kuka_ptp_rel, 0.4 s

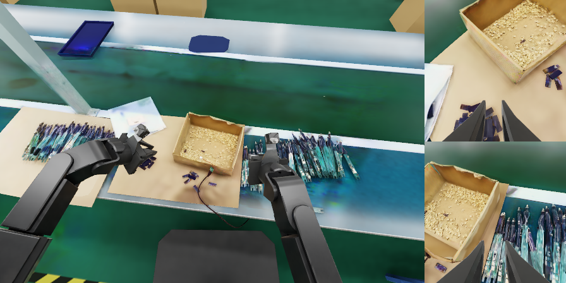R joints 15 -1 13 -108 -2 -3 44, 454 -98 108, 74 19 -65, 16 -98 -11, 25. L joints 0 -32 -10 92 20 -42 -36, 481 219 89, 47 -51 -72, -79 -60 -10, 19. Torso joints 27. Base. Camera 218 27 620, 49 0 -87, 2 -100 0

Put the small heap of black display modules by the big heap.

R: PTP_REL {A1 2.96, A2 -0.82, A3 6.32, A4 -1.66, A5 0.09, A6 -3.45, A7 0.27}
R: GRIP(26.9)
L: PTP_REL {A1 1.82, A2 -3.16, A3 -3.64, A4 -0.66, A5 1.37, A6 -7.10, A7 0.98}
L: GRIP(19.6)
